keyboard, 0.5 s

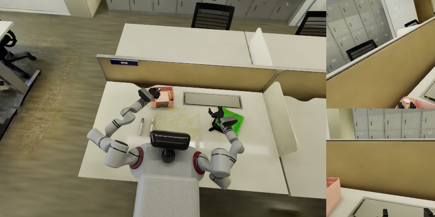R 390 1043 591, -22 27 94, 97 0 22, 63. L -13 986 712, 55 31 78, 70 34 -63, 12. Camera 1203, 2 87 49, 100 -2 0

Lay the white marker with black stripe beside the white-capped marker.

L> d8 r24 s4 x12
